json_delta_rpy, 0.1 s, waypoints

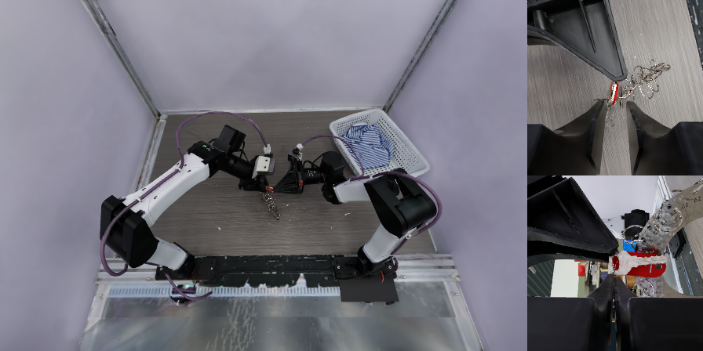R 224 -12 180, -7 100 -1, -2 -1 -100, 2. L 225 26 193, -14 -81 -57, -98 18 -2, 21. Camera -113 15 856, 49 2 -87, 0 -100 -3

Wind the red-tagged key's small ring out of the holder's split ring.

{"right": {"position": {"x": 0.1, "y": 0.1, "z": 3.8}, "rotation": {"roll": -0.2, "pitch": -0.4, "yaw": 0.2}, "grip": 0.00}, "left": {"position": {"x": -0.3, "y": 2.2, "z": -4.2}, "rotation": {"roll": 0.8, "pitch": 1.6, "yaw": -0.7}, "grip": 0.25}}
